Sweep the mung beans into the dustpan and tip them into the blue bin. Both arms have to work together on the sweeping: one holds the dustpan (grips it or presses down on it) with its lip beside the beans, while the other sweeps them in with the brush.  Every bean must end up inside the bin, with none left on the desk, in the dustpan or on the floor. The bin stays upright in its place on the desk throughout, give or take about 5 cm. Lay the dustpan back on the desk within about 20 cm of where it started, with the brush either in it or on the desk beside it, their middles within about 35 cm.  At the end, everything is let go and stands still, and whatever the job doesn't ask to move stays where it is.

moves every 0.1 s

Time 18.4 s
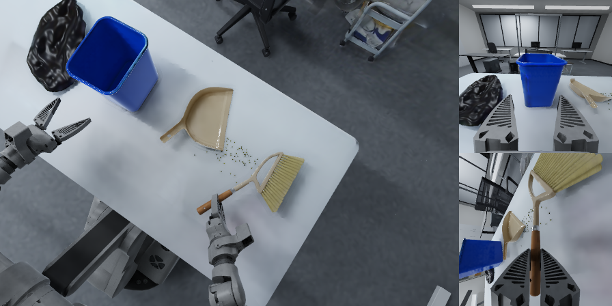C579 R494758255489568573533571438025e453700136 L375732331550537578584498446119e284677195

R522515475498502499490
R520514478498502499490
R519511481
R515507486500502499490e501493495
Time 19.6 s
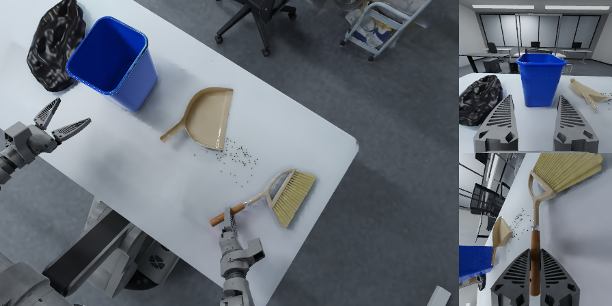C579 R504767245494569572532570436025e453697134 L375732331550537578584498446119e284677195

R501509497
R502508498
R503504499
R503502499
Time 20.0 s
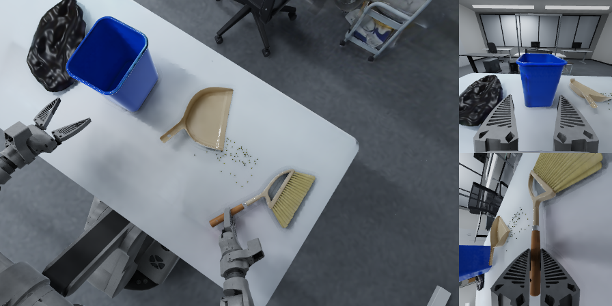C579 R504769244493569572532570436025e453697134 L375732331550537578584498446119e284677195

R503502499
R502502499e502496498
R502501499e502496498
R500502498
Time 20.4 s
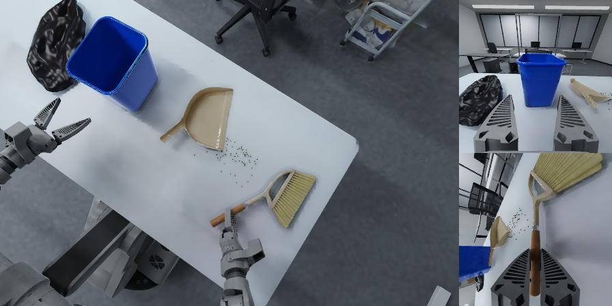C579 R505769244494569572532569435025e454696133 L375732331550537578584498446119e284678196

hold
hold
R500501499499500500515 L514505498499502501489
R500501499499500500515 L528509496498503502489
R500500500500500500515 L536510496497504503495
